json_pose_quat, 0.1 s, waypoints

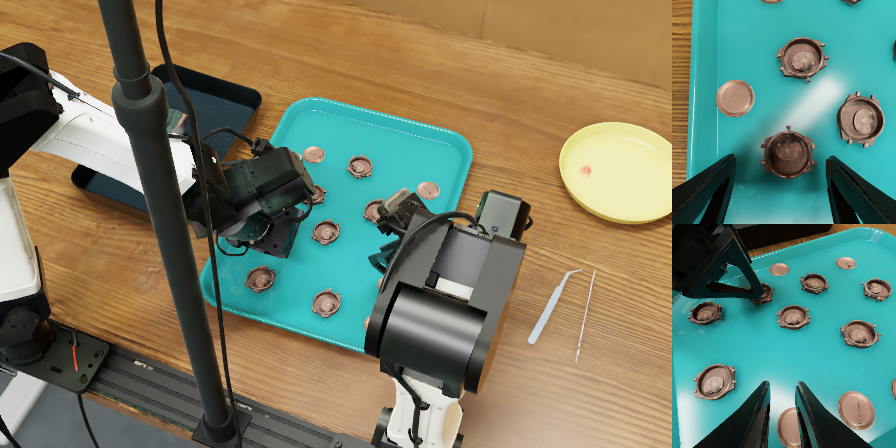R 258 -121 69, 29 77 -57, 93 -36 -3, 14. L 273 41 42, 56 0 -83, -1 -100 -1, 58. Camera -343 -303 999, 55 22 -81, 38 -93 0
{"right": {"position": [0.258, -0.121, 0.069], "rotation": [0.272, -0.734, -0.494, -0.378], "gripper": 0.014}, "left": {"position": [0.273, 0.041, 0.042], "rotation": [0.005, -0.956, 0.009, -0.293], "gripper": 0.058}}

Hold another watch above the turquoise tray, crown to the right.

{"right": {"rotation": [0.270, -0.734, -0.496, -0.376]}, "left": {"position": [0.279, 0.037, 0.028], "rotation": [0.005, -0.957, 0.005, -0.291]}}
